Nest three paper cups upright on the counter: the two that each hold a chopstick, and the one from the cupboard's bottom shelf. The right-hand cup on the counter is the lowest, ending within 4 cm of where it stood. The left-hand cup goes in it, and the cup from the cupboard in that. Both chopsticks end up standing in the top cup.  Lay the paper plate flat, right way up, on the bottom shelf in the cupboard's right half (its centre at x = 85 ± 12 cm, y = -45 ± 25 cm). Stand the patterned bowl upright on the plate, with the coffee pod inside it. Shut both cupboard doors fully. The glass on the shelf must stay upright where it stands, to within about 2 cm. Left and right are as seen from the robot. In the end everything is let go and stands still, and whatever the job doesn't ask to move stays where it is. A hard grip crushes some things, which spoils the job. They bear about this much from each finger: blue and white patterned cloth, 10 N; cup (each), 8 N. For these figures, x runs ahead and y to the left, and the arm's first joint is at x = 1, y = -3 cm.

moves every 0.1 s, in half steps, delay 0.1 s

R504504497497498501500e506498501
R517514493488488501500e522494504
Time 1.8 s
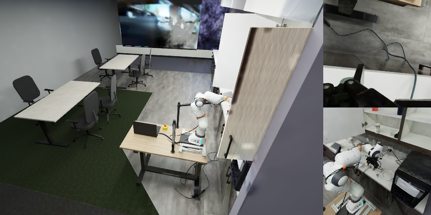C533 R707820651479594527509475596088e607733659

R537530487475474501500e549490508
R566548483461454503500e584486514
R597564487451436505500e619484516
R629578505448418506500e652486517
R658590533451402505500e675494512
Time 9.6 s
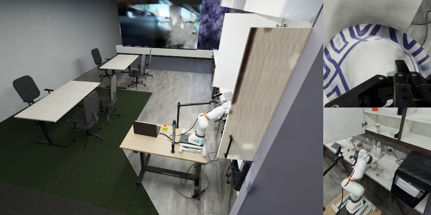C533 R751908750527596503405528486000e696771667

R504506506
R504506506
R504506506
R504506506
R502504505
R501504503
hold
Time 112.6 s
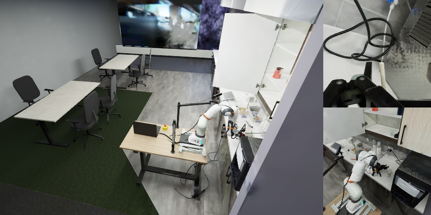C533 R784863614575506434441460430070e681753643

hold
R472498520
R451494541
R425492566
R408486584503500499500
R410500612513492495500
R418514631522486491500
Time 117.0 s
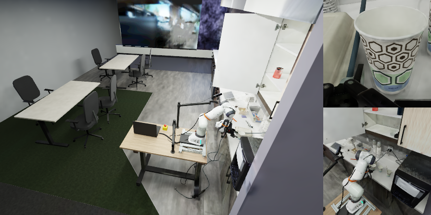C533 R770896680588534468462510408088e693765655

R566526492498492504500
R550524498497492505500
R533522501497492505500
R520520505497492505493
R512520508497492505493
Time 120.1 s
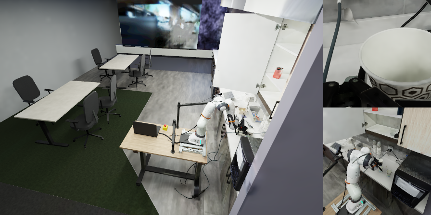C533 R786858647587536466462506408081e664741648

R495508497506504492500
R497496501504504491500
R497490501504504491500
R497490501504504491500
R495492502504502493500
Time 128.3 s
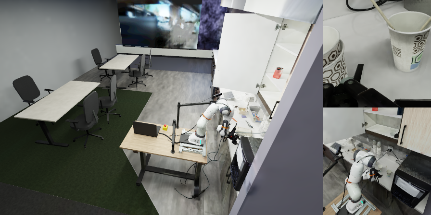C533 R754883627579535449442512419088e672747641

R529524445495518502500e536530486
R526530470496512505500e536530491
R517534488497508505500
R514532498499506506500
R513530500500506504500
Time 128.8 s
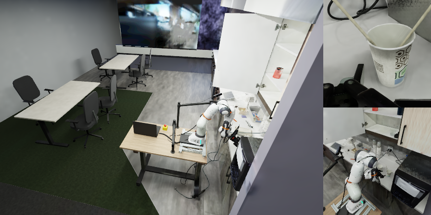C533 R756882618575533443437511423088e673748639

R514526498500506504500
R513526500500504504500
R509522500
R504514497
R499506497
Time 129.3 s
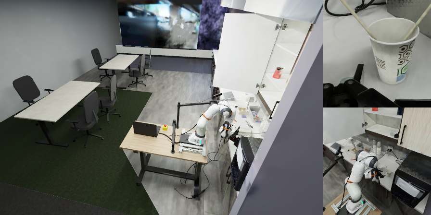C533 R758886618573535442435509424088e675750639

R497496496
R498492499
R498490499
R498490499
R498490499
R498490499
R498490499
R498490499
R498490499
R497490501
R496492500
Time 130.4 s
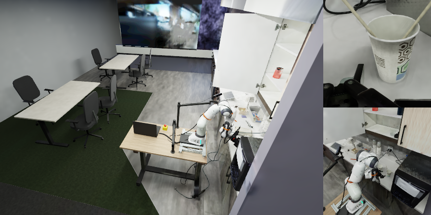C533 R758887618573535441435509425088e676751638

R495496502
R492500503
R492502503
R492502503
R496500500
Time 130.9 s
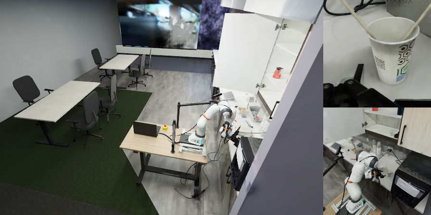C533 R758886618573535441435509424088e676750639

hold
hold
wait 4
R516524490
R531546482
R546566469
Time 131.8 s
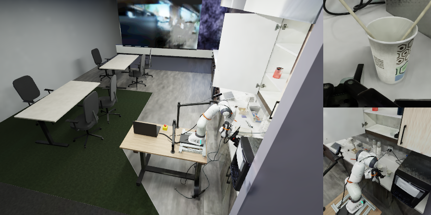C533 R758886617573535441435509425088e676751638

R561586461
R570590456
R573586456
R570576456
R567564459e552566476
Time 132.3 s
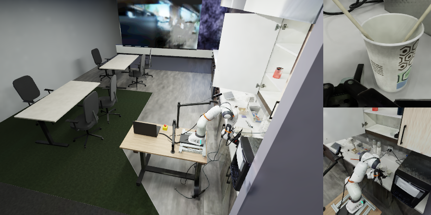C533 R765892611572534440434510426088e681756634

R564556460e545558482
R564550460
R552544476
R537542487497494501500
R526542497497494501493
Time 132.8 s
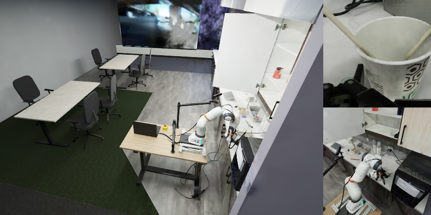C533 R773895604572535440433510427088e684761631

R519542503497494501493
R517540502497494501493
R517538502497494501500
R515536501
R509530500
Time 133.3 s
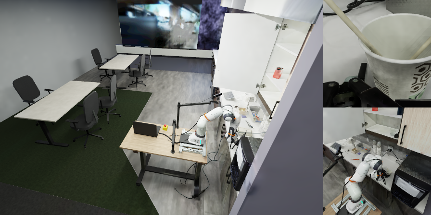C533 R774897604573535441434510425081e686763631

R504520500
R500508500
R498496499
R497490501
R497472501
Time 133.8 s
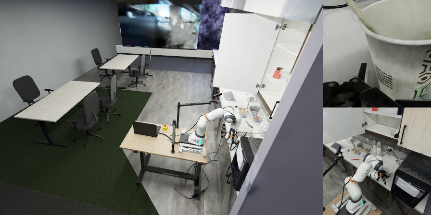C533 R776902603573535441435509425081e689767630

R497458501
R496444503
R495430502
R489412504
R481396506e436412540
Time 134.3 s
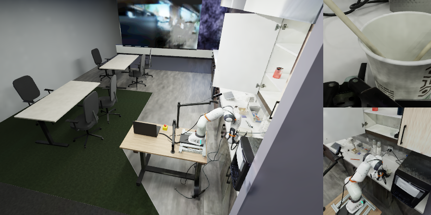C533 R778897603574533441435510424081e687764631

R480376519502498505500e420398550
R478362532502498505500
R487354563500492504500
R495354593500486504500
R498356613500482504500
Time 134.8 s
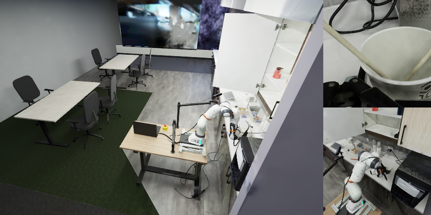C533 R782878608577533445440510421081e677752637

R498360617500480504500
R496364614500480504500
R494368608500480504500
R486416607500482504500
R479462608501484503500
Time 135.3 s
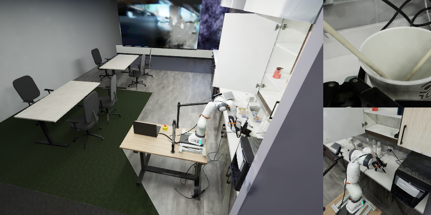C533 R788854630585533459454509412081e665741648

R471508595501490503500
R469538581502494505500
R473532547
R480524519
R485514499502506501500
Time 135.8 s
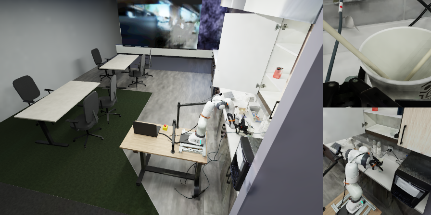C533 R787854647588534468463509408081e662739652

R488508492502506501500
R487506494502506501500
R487504494502506501500
R487504494502506501500
R491502496
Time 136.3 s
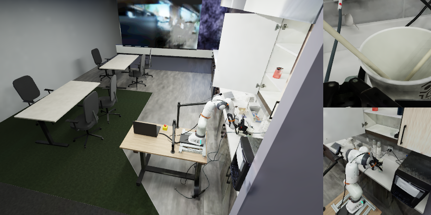C533 R786855647588534467462509408081e662740652

R494500499
R496498498
R498496499
R499496497
R499496497
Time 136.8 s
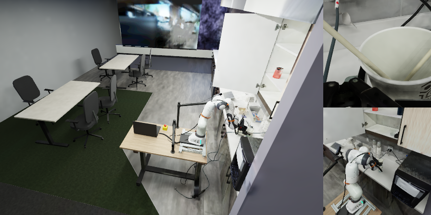C533 R785855647587534466460509409081e662739652

R498496499
R500496500
R499496502
R499496502
R499496502
R500496500
R498496499
R498496499
R498496499
R498496499
R498496499
hold
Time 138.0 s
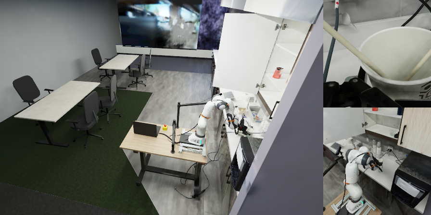C533 R785855647587534465460509409081e662739652

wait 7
R505510503
R508518506
R510528507
R512538508504500500500
R509552509507500499500
R509562509508500497500
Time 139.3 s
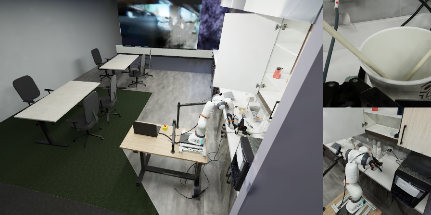C533 R785856647587534465460509409081e662739652

R509568509512500495500
R510572512514500494500
R511570514515498492500
R513568515515496492500
R512568517513496491500
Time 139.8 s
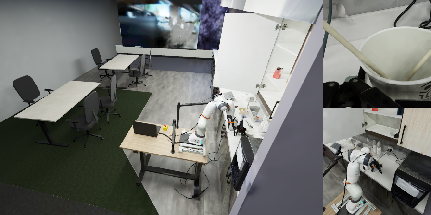C533 R783864646587536465458513410081e667742650

R511566514513496491500
R512554512512496493500
R514542513510494494500
R514528511507494495500
R515520510505496494500
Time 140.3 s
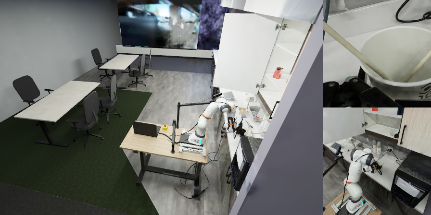C533 R783870647587535467459518411081e672745648

R516518508505496494500
R516520508505496494500
R513522509506496496507
R511520505503498499507
R510512503503500499507
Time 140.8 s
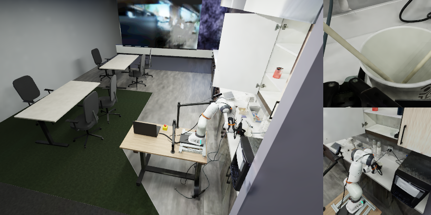C533 R783872648589534469461520410085e673746647

R511504501
R508498502
R504496500
R500496500
hold
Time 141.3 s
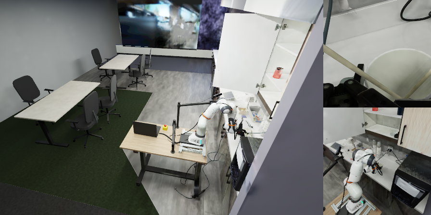C533 R785873648589534469461522411088e675748647

R497498501
R497498501
R497498501
R497498501
R497498501
R497498501
R497498501
R497498501
R497498501
hold
R480498508
R466496515
R447496523
R429494527
R407494535
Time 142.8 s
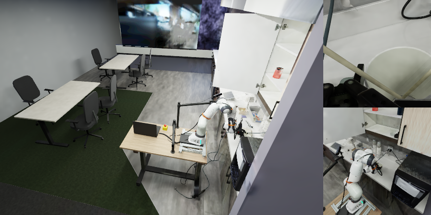C533 R783874649589534470462521410088e674747648

R391494540
R387484540498506499460
R389470541497506501460
R406428541493510501460
R421390539490512502460
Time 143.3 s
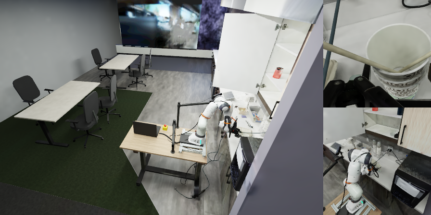C533 R768875658588537471461521410066e667742653

R426356546485514504460
R426334551481512506460
R423324553479512506466
R418322554479512506481
R415328550480510504492
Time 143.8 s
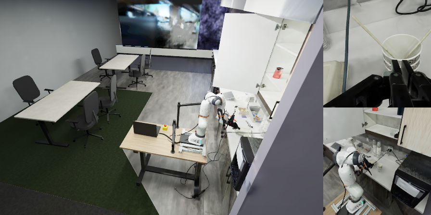C533 R757853670583541462453514413005e641734665

R415336550481508502500
R415342547482504500500
R415350547481502497500
R416354548482496496500
R416358548482494496500
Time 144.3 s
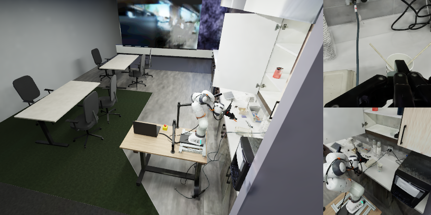C533 R746824684581539456451506413000e605736670

R416360544482492491500
R416362544482490491500e370566439
R416368544483488489500
R418370545482484487500
R420370545483482485500
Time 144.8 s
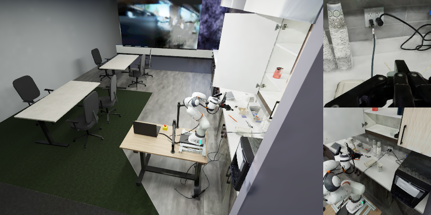C533 R733797698588529462460503408000e582745661

R421370548483482485500
R420372550483482485500
R422370555483482485500
R419378565484484488500
R418384571484484488500
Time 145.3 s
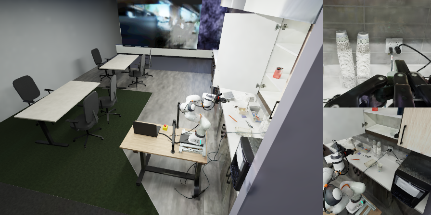C533 R719772712596513476476499403000e570755649

R415398583484486488500
R412412593484488488500
R408430602483492489500
R407442608483494489500
R407458617485496490500
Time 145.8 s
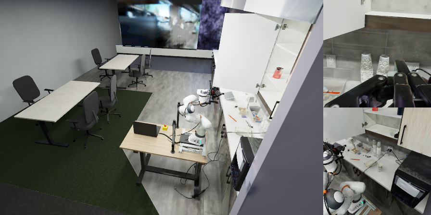C533 R703752731599500488488495401000e567759644

R409472622486496493500
R415490628487500496500e514476558
R423504634487502500500
R430514639488504503500
R434520644489504504500
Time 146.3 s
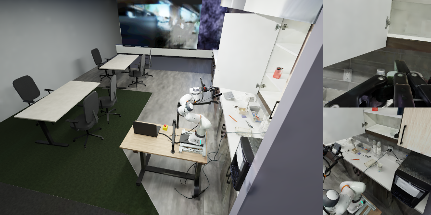C533 R682745754599487495494490401000e565760650

R440522646491504505500
R445524649492504503500
R463524653493508505500
R478526659495510506500
R509526660498514508500
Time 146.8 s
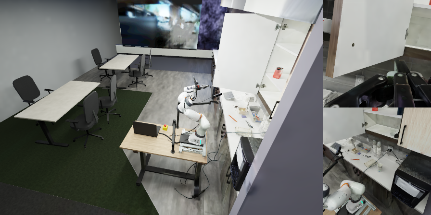C533 R666747781598479498495484401000e566760669

R532524663499516511500
R554520658498520513500e586532693
R565516654498522513500e602550692
R576510635499522511500
R582508620500520509500
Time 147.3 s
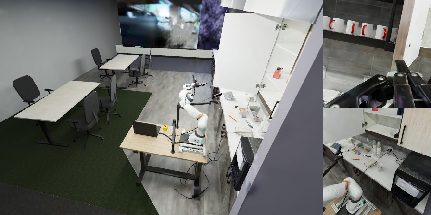C533 R671753812598480493489484402000e576766700

R587504572499518506500
R591502529498514504500
R590500493496512503500
R589498472497508505500
R585494468499506506500
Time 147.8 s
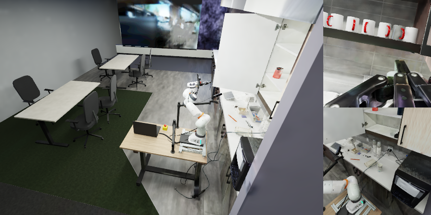C533 R689755824597480486483484403000e591773718

R586492462499504506500
R566496465501504507500
R543498472501502507500
R524498478504502506500
R513496482504500506500
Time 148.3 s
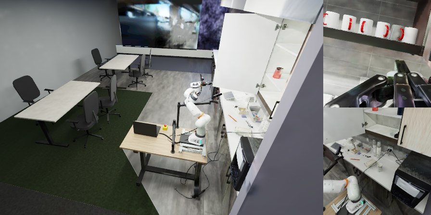C533 R699754822597480485481482403000e593772719

R513496482504500506500
R513496482504502506500
R513498482504502506500
R509500487504500506500
R504504491502500505500
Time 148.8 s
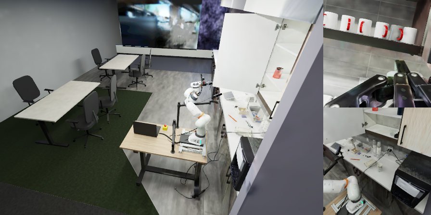C533 R701753820597480484481483403000e593772719

R500506496
R499506497
R499504502
hold
hold
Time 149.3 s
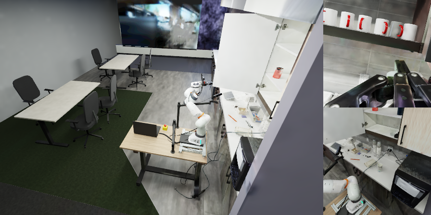C533 R701754819597483484482483403000e593770717

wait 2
R494500486500502500500
R488500470
R480498455501506503500
R474498443501506503500
R472500435503508504500
R471502428503508504500
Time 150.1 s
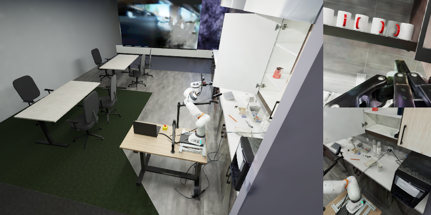C533 R699753815597483483480483403000e590769715

R468504420503510504500
R465504412503512504500
R460502396505516504500
R453502377506520505500
R448502352509528509500
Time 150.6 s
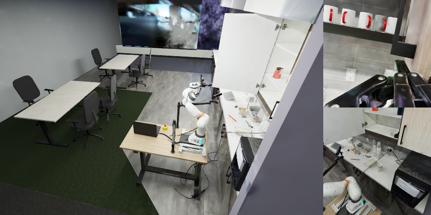C533 R693753802596486477475485404000e583765706

R442504336511532510500
R444504323512536512500
R446504320513538511500e479456407
R454504317513538511500e483458407
R462506319515536510500
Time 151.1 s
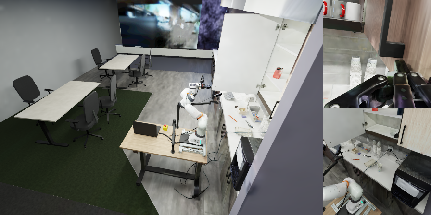C533 R683753773590494457457489410000e576759692

R472508320515534510500
R478508318514532507500
R485508317513532504500
R489506317513530502500
R497504316510528498500
